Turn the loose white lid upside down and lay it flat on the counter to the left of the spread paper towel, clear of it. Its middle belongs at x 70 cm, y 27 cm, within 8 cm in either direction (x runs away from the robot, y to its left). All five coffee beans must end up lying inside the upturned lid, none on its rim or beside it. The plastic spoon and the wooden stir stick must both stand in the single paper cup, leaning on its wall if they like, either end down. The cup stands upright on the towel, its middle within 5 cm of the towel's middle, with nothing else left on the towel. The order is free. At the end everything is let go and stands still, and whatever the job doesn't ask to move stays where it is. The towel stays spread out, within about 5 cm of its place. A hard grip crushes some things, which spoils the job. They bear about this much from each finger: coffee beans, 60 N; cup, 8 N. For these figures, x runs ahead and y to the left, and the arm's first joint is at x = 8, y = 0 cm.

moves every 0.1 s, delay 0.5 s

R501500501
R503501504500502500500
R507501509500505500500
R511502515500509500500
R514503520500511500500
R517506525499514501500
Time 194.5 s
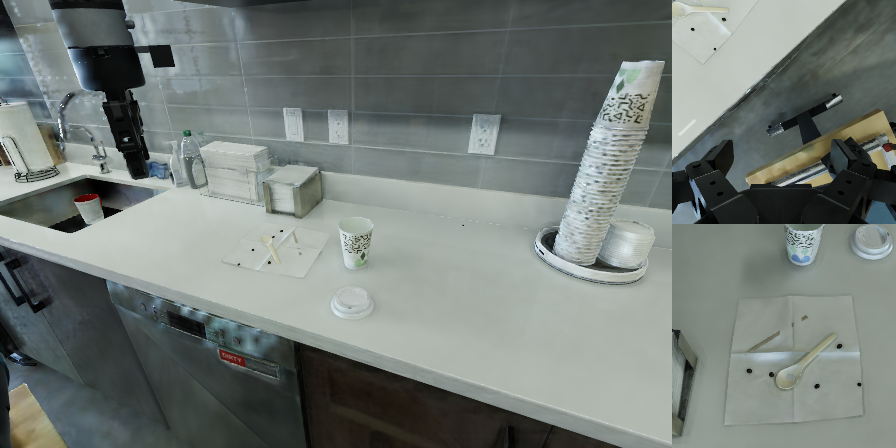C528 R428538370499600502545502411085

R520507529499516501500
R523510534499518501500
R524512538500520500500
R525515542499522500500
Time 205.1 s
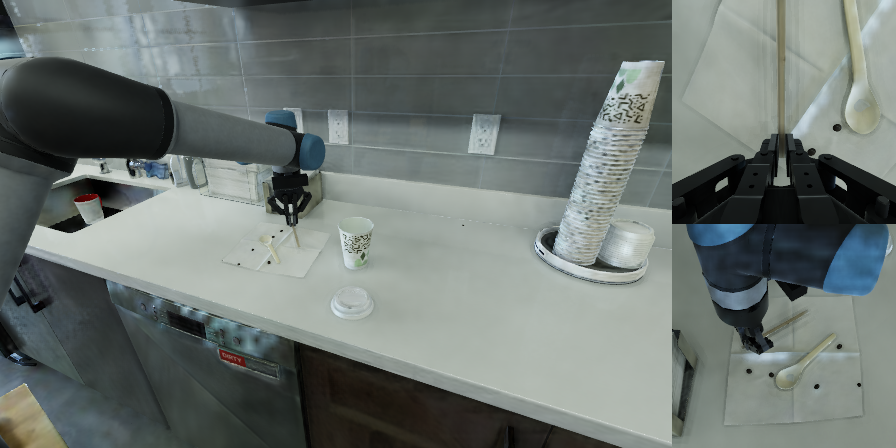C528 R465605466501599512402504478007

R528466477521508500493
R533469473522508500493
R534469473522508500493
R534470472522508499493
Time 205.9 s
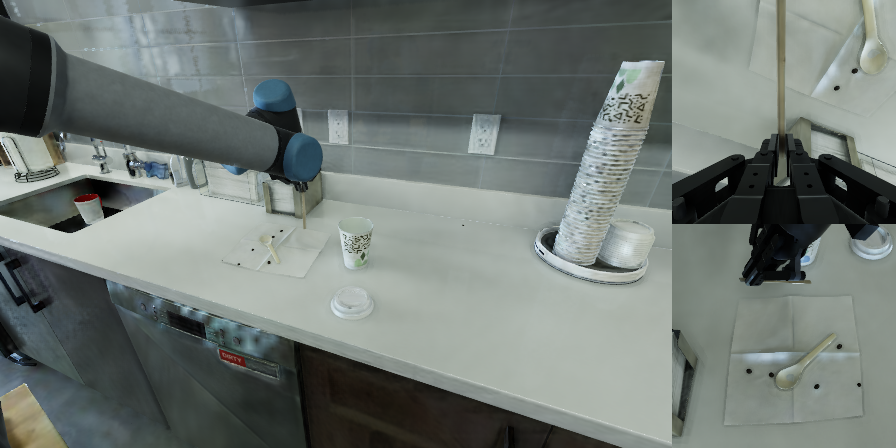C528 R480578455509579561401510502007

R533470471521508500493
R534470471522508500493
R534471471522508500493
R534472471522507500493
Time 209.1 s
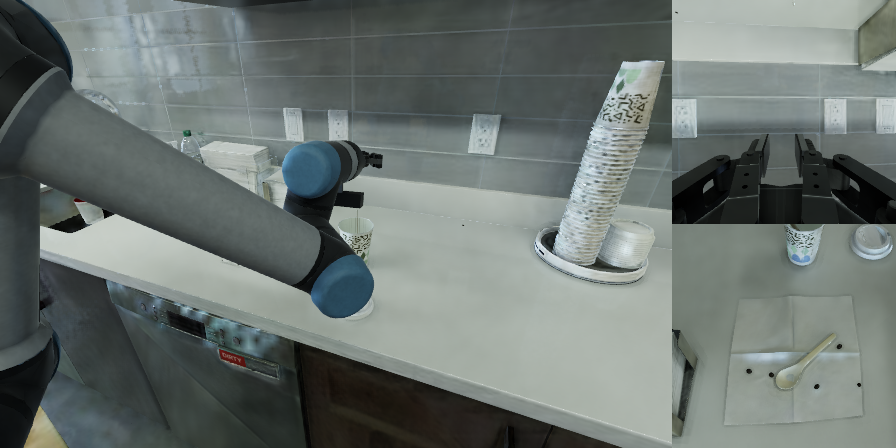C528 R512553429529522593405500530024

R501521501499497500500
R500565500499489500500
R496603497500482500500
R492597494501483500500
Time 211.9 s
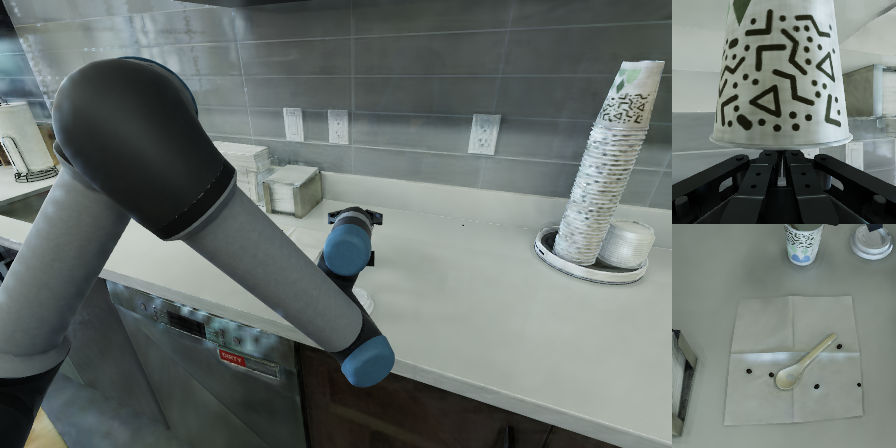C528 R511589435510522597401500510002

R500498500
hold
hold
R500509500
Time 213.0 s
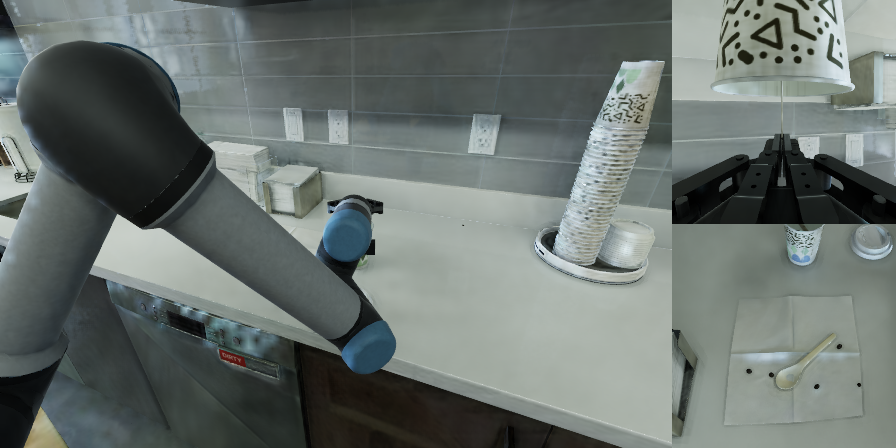C528 R511587435510522597401501510002

R499503499
R500503500
hold
hold
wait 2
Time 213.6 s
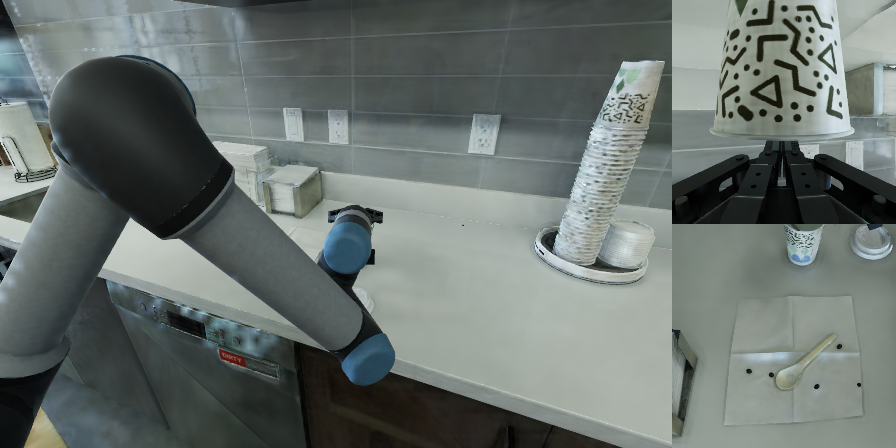C528 R511588435510522597401501510002

R500499500500500500518
R500499500500500500518
R500498498500500500518
R499496496500500500508
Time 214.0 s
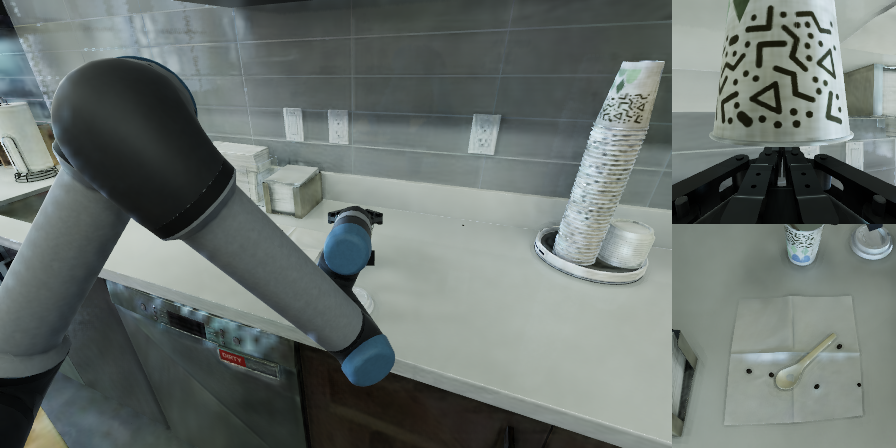C528 R511589435510522597401500510002

R482483506499506506500
R465471518498513511500
R452462528498518514500
R452462528498518514500
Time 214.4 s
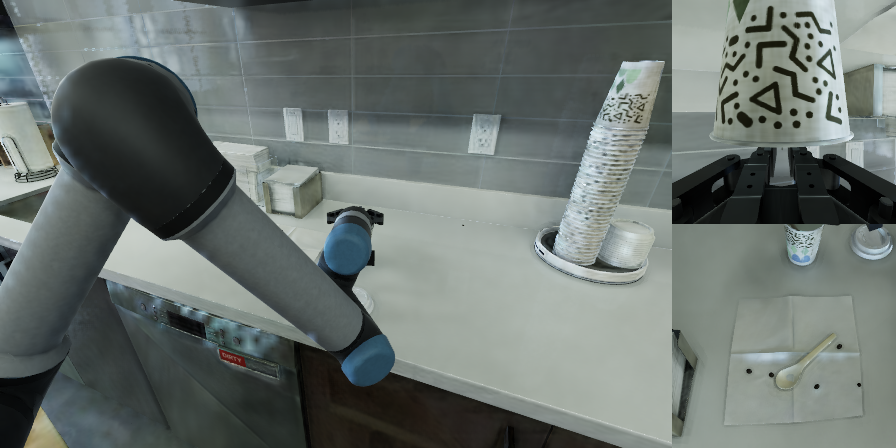C528 R511589435510522597401500510019

R469474518499511509500
R486486507499505504500
R500497500
R499498500
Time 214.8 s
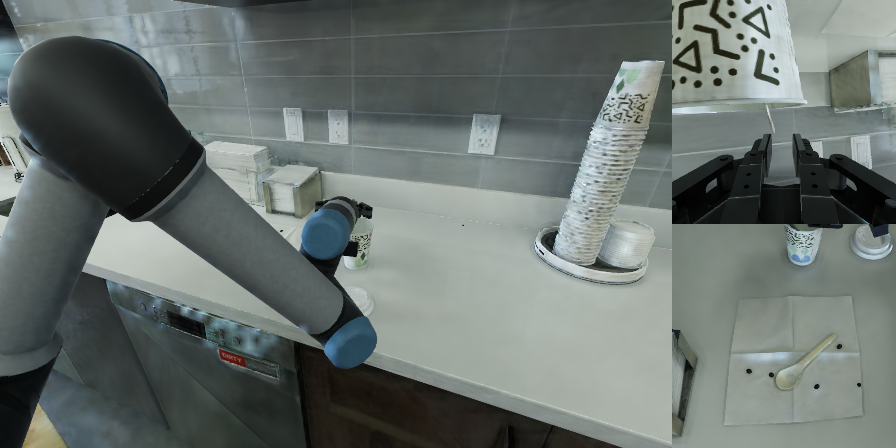C528 R502582440520526594403490523020

R499498500
R499498500
hold
hold
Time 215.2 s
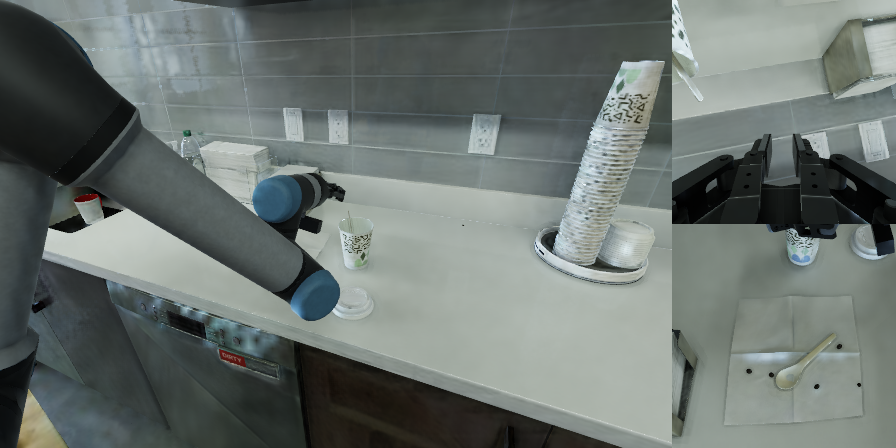C528 R494576444527530592407482533020

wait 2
R500502501500501503500
R501504503499503507500
R501507505499504512500
R501509507498505516500
R500512508498507519500
R499514509497509522500
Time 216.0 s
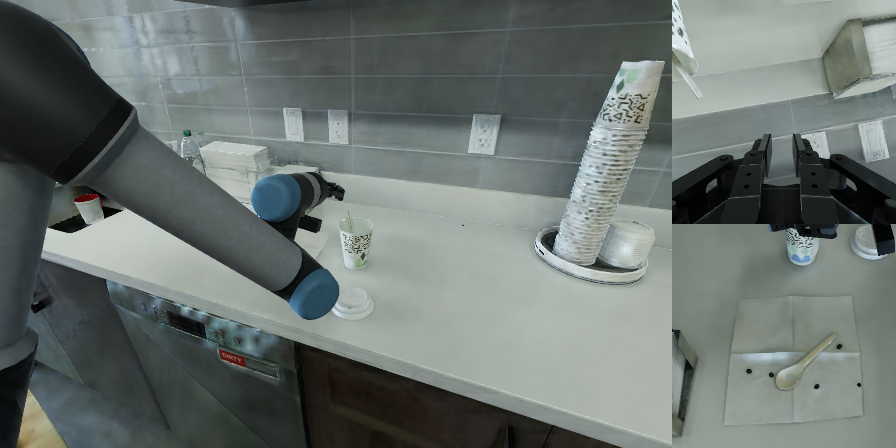C528 R494575444527529592407482533020

R498516509497510524500
R497517509496511526500
R496519509495513527500
R494521508494515528500
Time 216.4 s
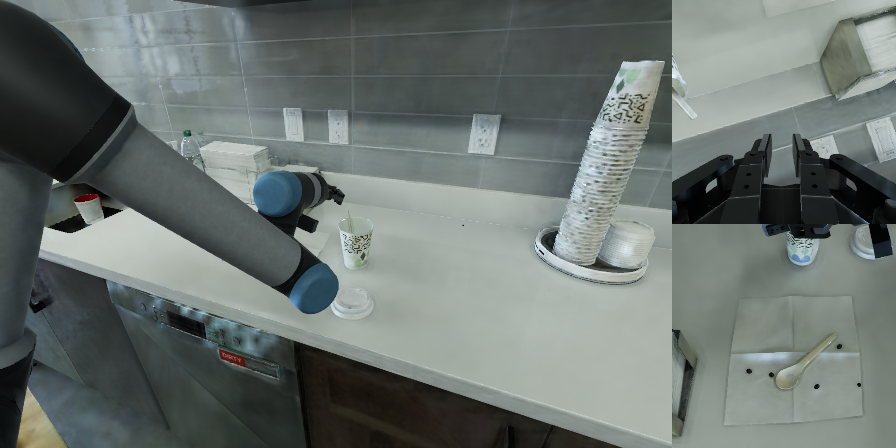C528 R494579446526537589414466539020

R492522507493517529500
R489523505492518530500
R487522504491520530500
R485523502491521529500
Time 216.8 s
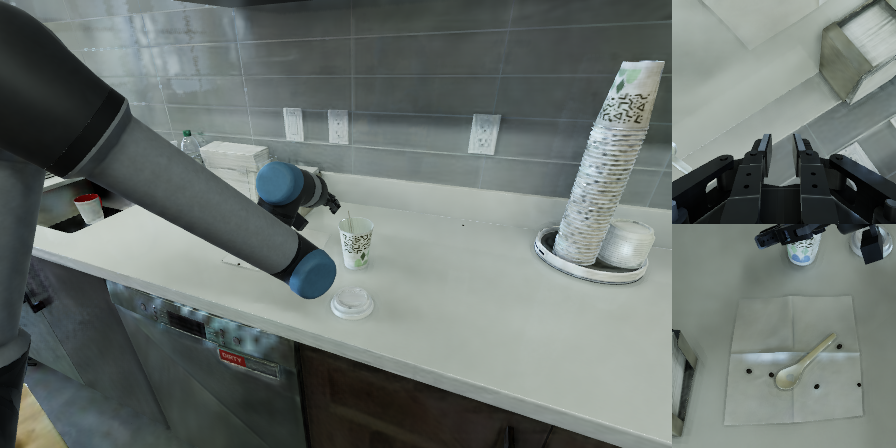C528 R492587450524551582439442554020

R483522500490523527500
R480522497489523526500
R478520495487524525500
R477518492487525523500
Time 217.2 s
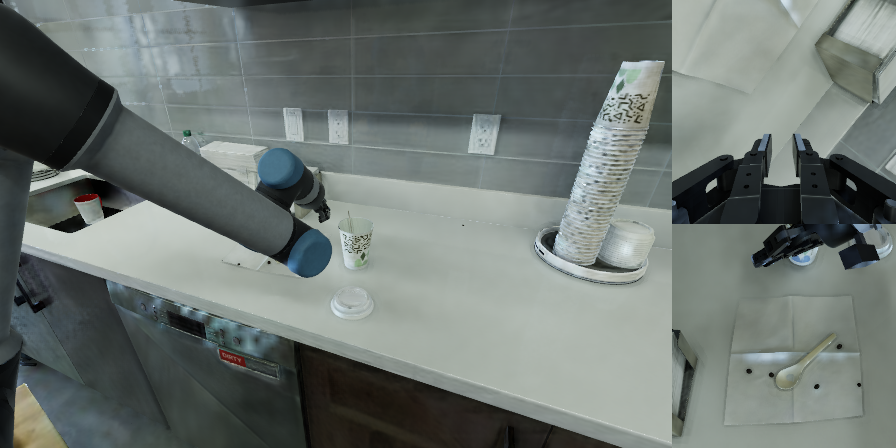C528 R489594451520566572472433569020

R477516490486525521500
R476514488486525518500
R476512487486524516500
R476510485486524513500
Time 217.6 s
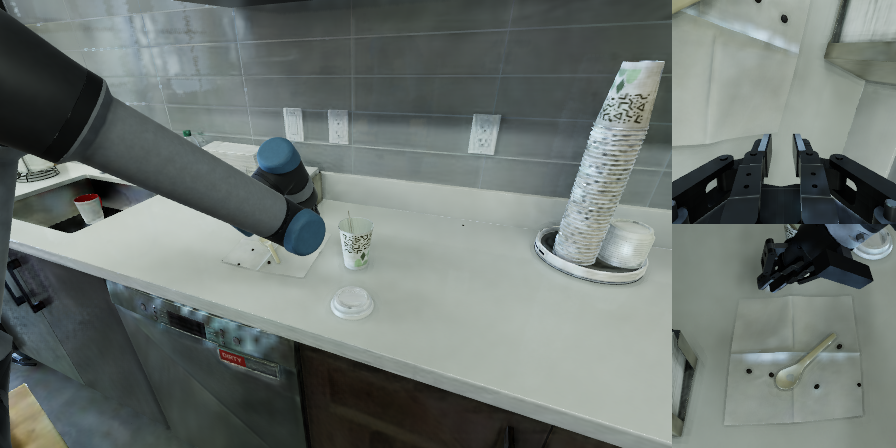C528 R480604450513583554521444580020

R477508484486523511500
R478505484486522509500
R480503484486520508500
R482501484487518506500
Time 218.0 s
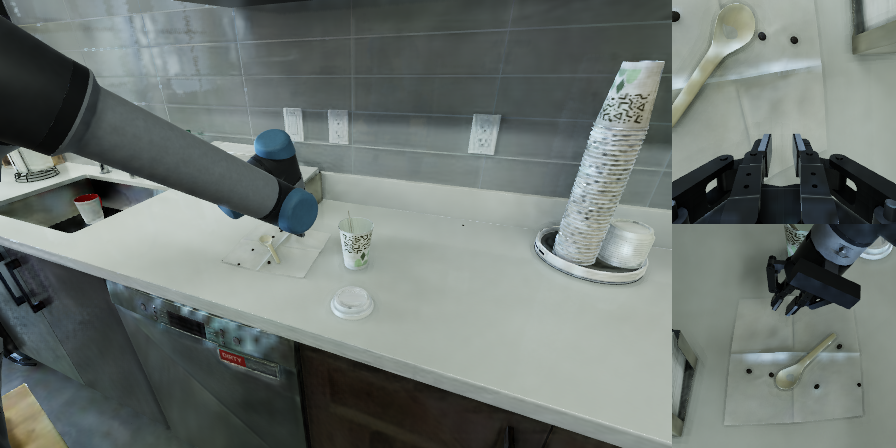C528 R471610445507594535556468576020

R483500485489516504500
R485499487490514503500
R488498489492512502500
R491498491493510501500
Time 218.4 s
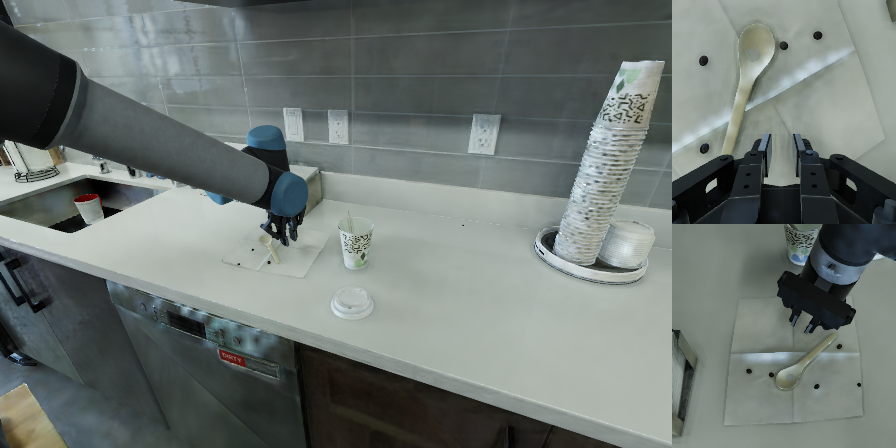C528 R463612439502599516578488562020

R493499493495507500500
R496499496497504500500
R499498499
R501498501
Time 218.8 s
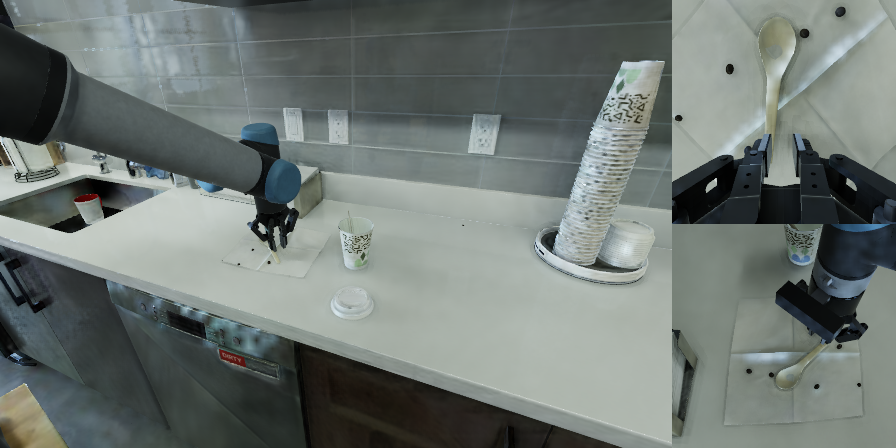C528 R459612434500600504587498550020

hold
hold
hold
hold
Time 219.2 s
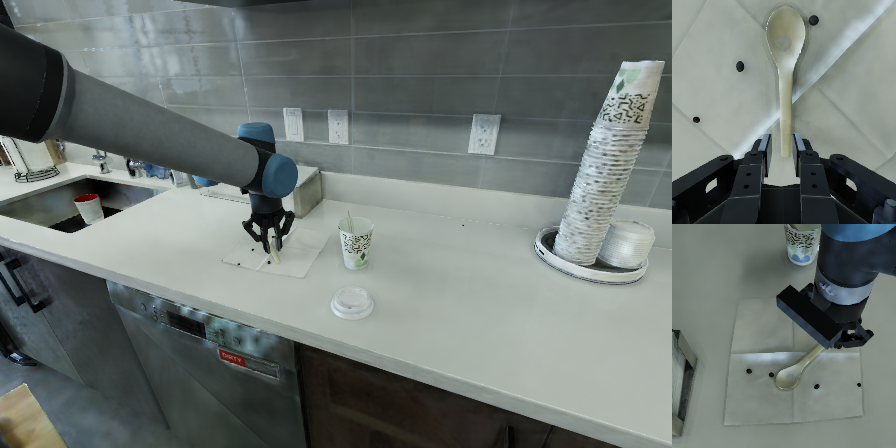C528 R457612432500600499590500544020

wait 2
R500507502
R500520506
R500526507500499501500
R499519504
R498508500
R499504499
R499504499
R499503499
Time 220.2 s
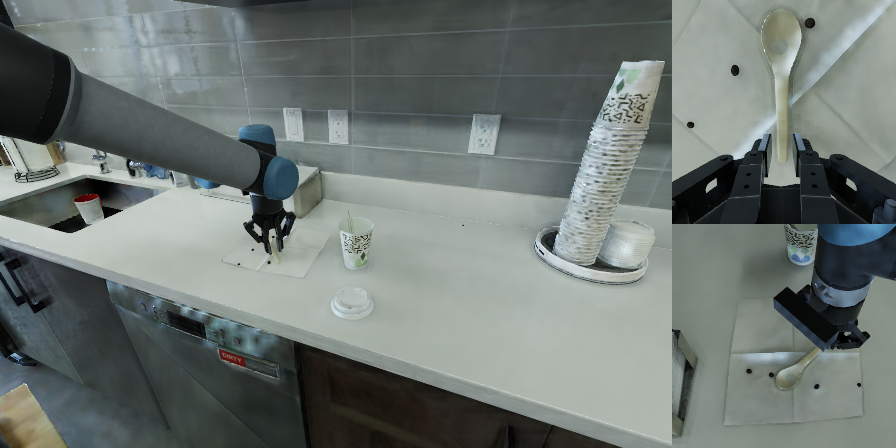C528 R457617434500600500590500544020

hold
hold
hold
hold
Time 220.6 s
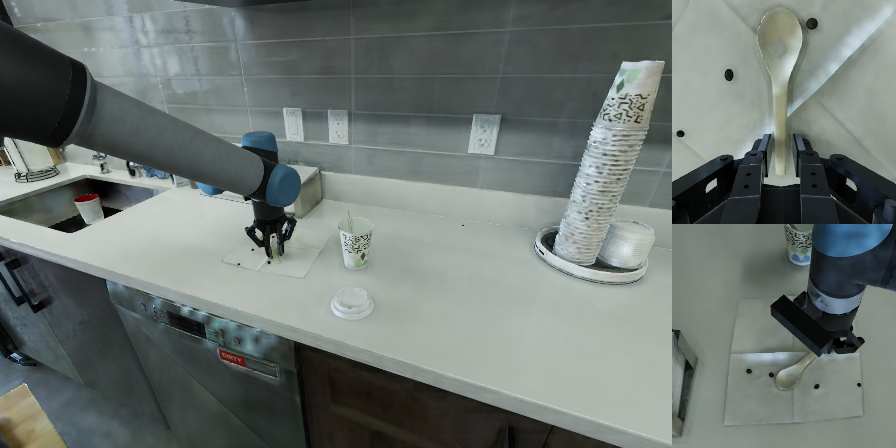C528 R457618435500600500589500545020

R500501500500500500480
R500501500500500500480
R500501500500500500480
R500499499499500500490
R500486500500500500490
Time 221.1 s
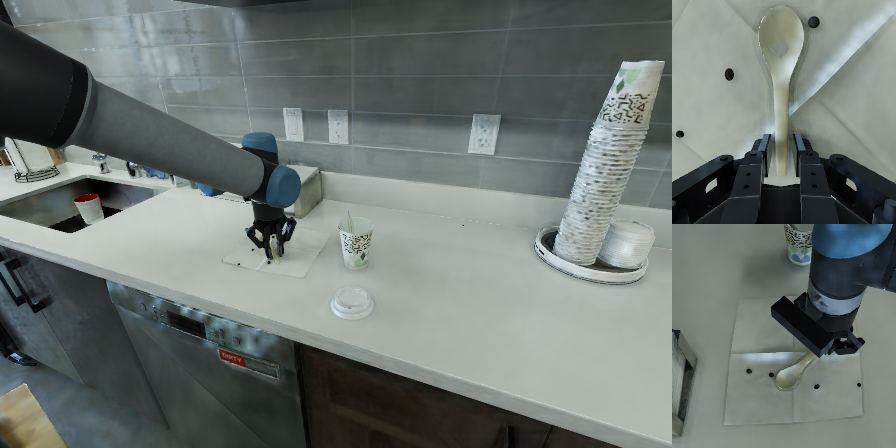C528 R457619434499600500589501545020

R500474499500500500490
R501460500499494494490
R502455500498488488490
R504452501497484484490
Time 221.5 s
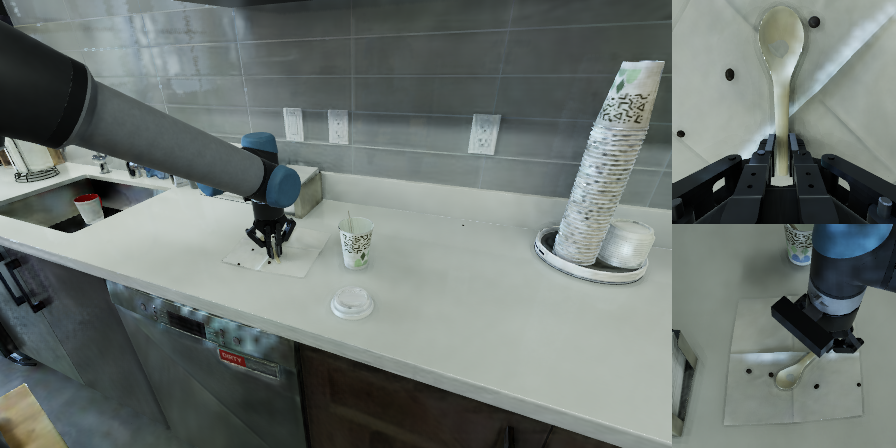C528 R457618434499600500589501545011

R505454501498484484490
R510459500498484484490
R514464499498483484490
R520472498497484485490
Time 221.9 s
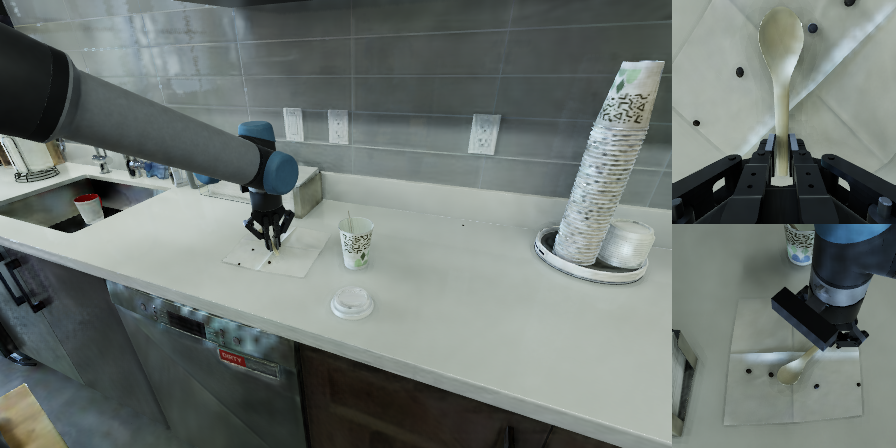C528 R457608434505600498586497551011

R523477498497484485490
R525480497498484485490
R525480497498483484490
R525480496498483484490
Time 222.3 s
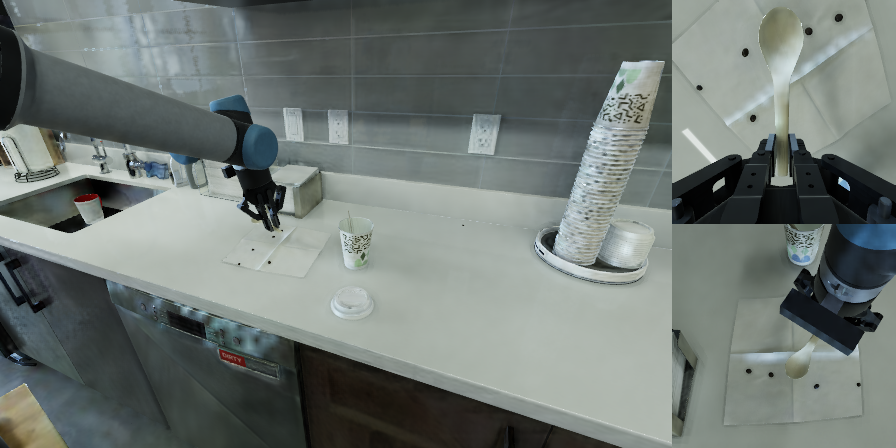C528 R460595434525597498572483567011

R525481496497484484490
R525481496497484484490
R526480496497484484490
R527480496497484484490
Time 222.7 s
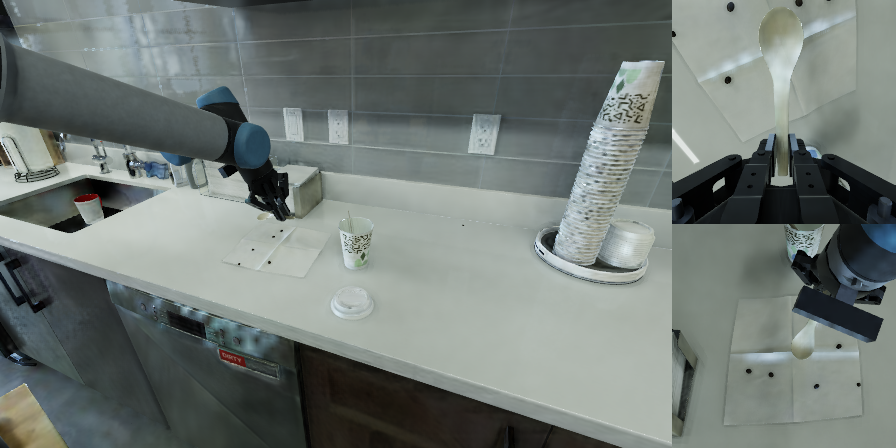C528 R468588433542591502553474581011

R527480495498484485490
R526480496498484485490
R526481495497484485490
R525481496497484484490
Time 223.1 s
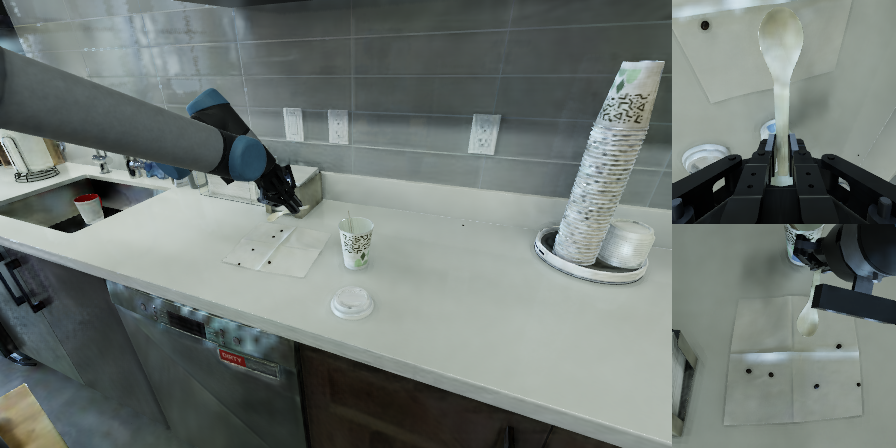C528 R477583432558581509529469591011

R526483496497484484490
R526483496497484485490
R526484496497484485490
R525484496497484485490
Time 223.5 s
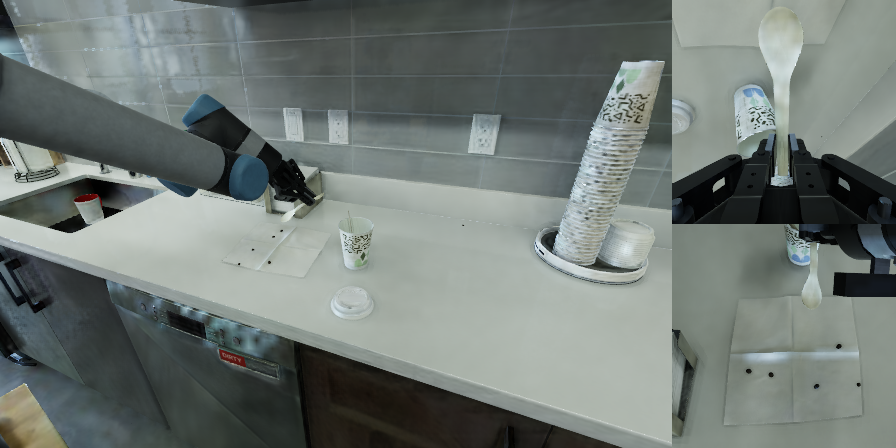C528 R487576431571568521501470595011

R525485497497484485490
R525485497497485485490
R526485496497484485490
R526485496497484485490
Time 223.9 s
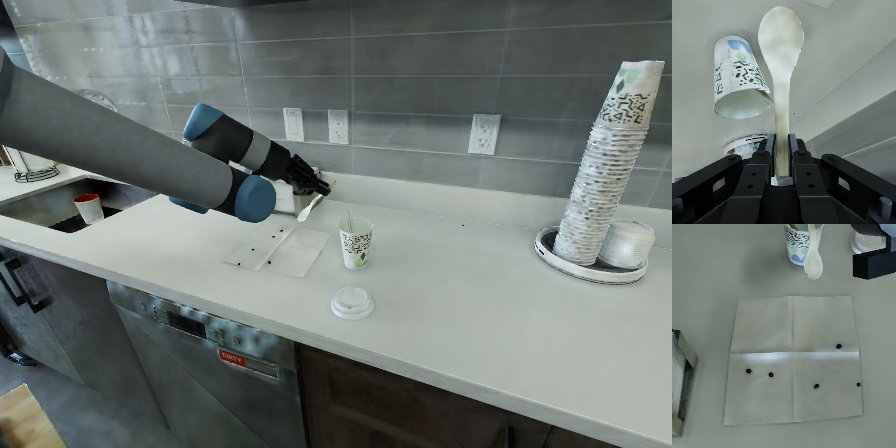C528 R495570430576556532479474594011

R526485496496484485490
R525485497497485485490
R525485496497484484490
R516490497498490490490
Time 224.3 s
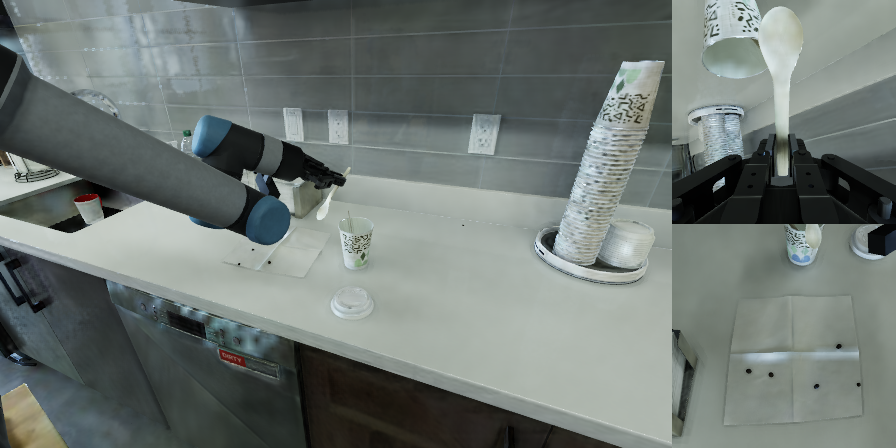C528 R504564429577541548453485587011

R509495498499496495490
R502499500
R502498500
R501498500
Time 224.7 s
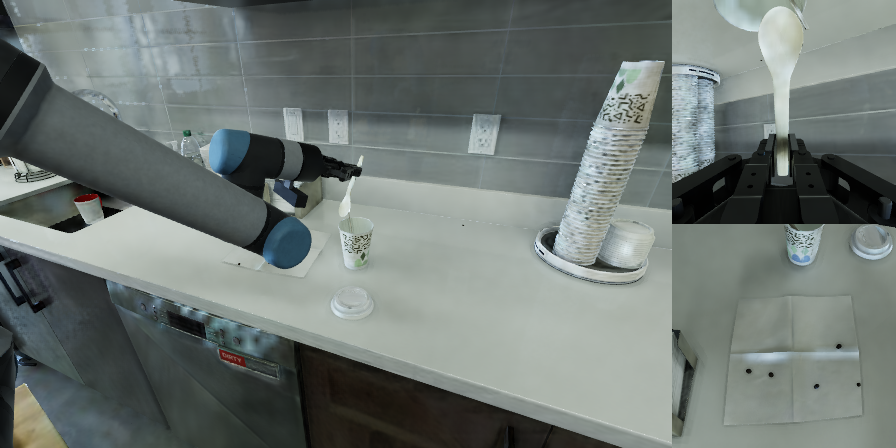C528 R513559428573529562436498576011

R501498500
R501498500
hold
hold
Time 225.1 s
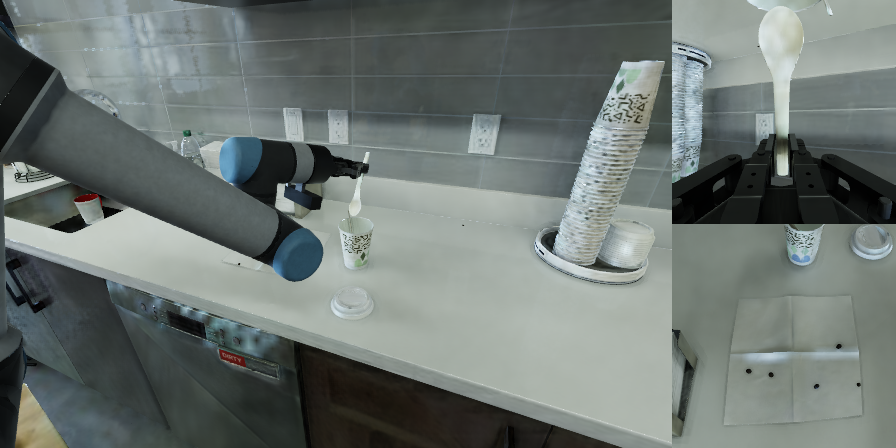C528 R514559428573527563434500575011

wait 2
R501509500
R503532502
R503560502
R501579501
R497578498
R496557497
R497529498
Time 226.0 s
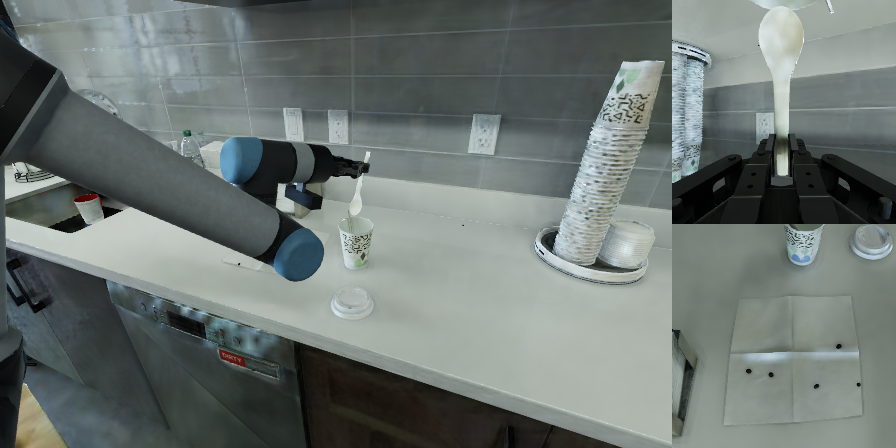C528 R515564428573527563435500576011

R498509499
R499503499
R499503499
R499502499
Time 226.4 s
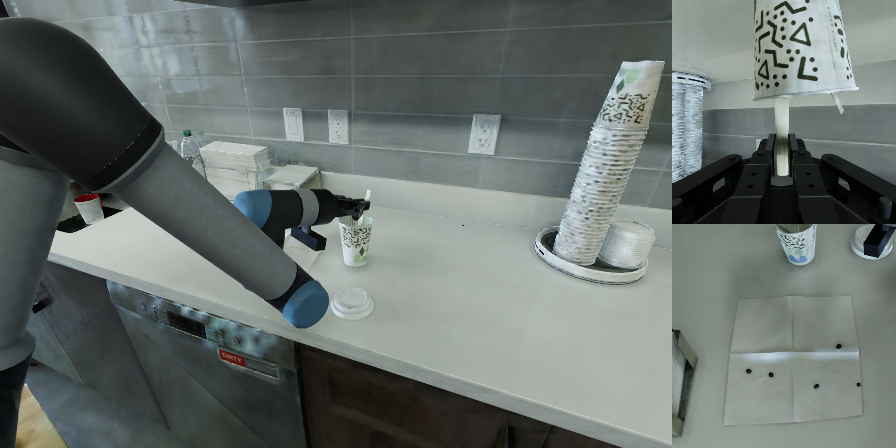C528 R514586428573527563435500576011

R499502500
hold
hold
hold
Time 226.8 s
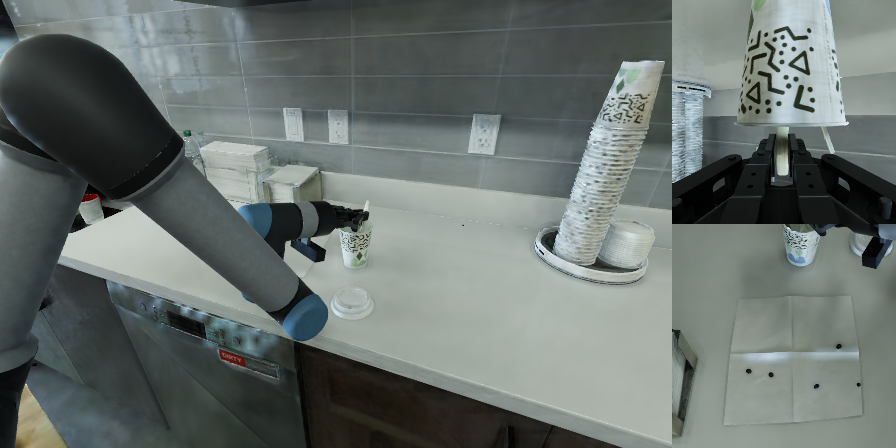C528 R514588428573527563435500576011

hold
R500500500500500501514
R500500500500500501509
R498498498500500500509
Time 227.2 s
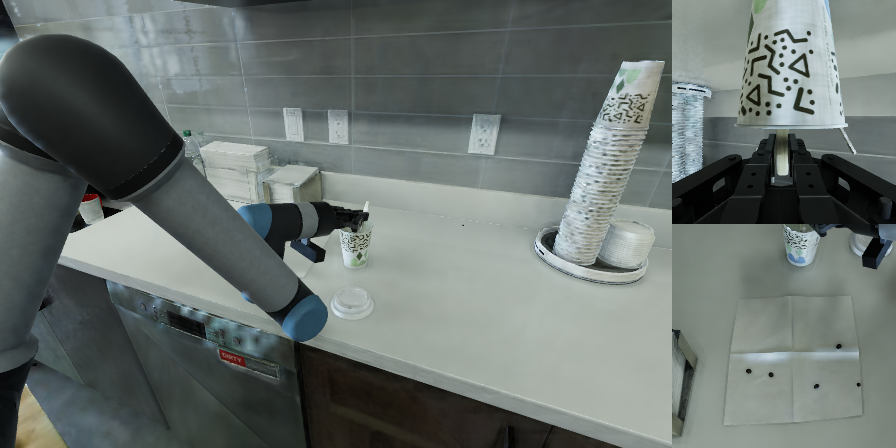C528 R514588427573527563435500576011

R497495497
R493483477495497505540
R490472459490494510540
R487462444487492513540
R486461445487491513540
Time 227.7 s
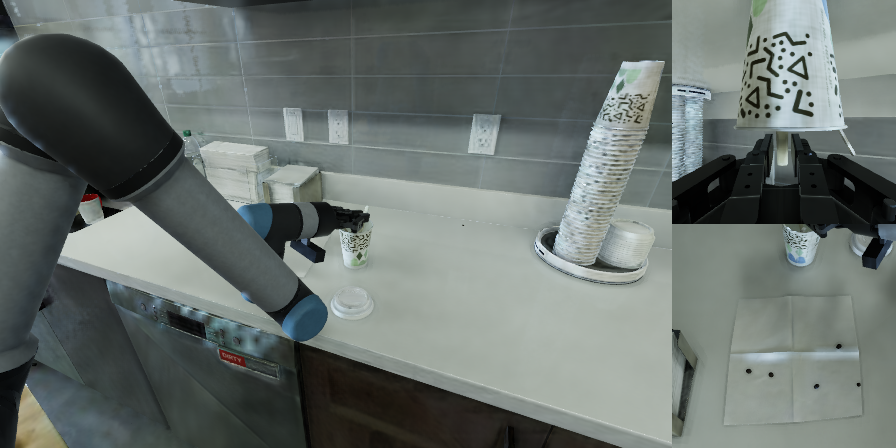C528 R514589427573528563435500576021

R491474464492495508540
R496486484497498503531
R501498500500500499520
R500498499500500500509
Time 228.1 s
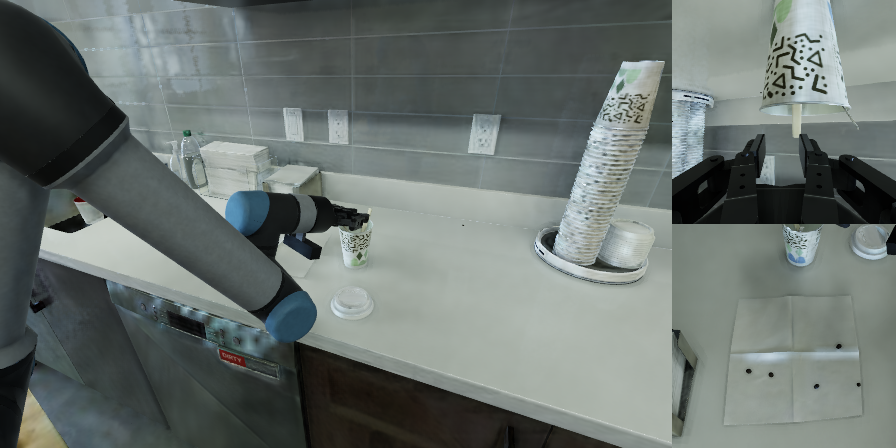C528 R510580413564544564429500571048

hold
R500497500
hold
hold
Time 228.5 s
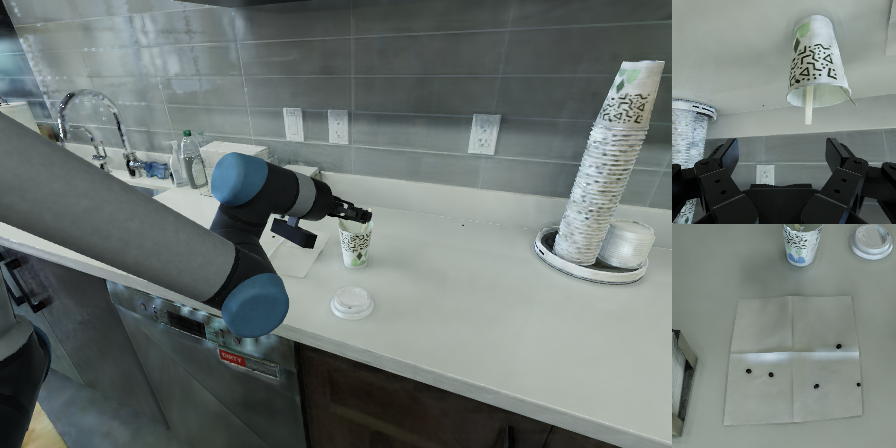C528 R508576407559550563427500568084

hold
hold
R501506496
R503522487
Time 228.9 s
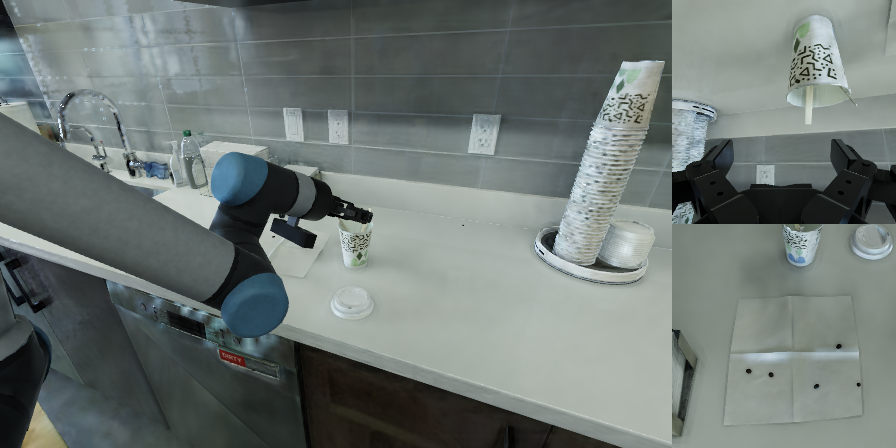C528 R508575407559550563427500568085

R504545474
R501562463
R495569455
R488566454
R483556457
R482542466
R486526477
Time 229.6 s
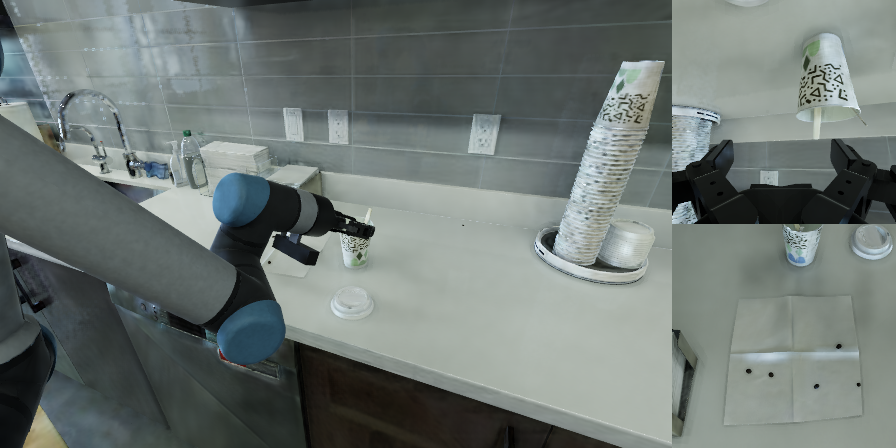C528 R509587399559550563427500568085

R493513490
R498505497
R499503500
R499503500
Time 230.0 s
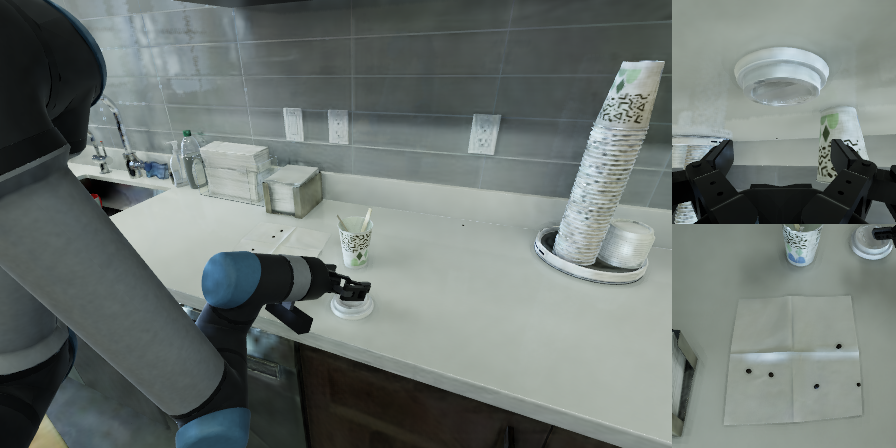C528 R504607384559550563427501568085

R499503500
R500502500
hold
hold
